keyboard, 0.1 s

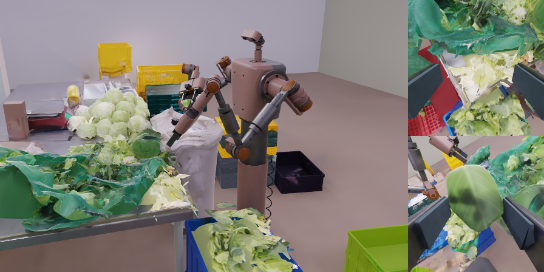R -83 477 1857, -15 41 -90, -91 31 29, 57. L -128 534 1416, -56 81 15, 27 1 96, 78. Camera 825, 0 34 94, 100 0 0

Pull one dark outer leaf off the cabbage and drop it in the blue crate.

R> d2 f5 s7 q1 j1 x5
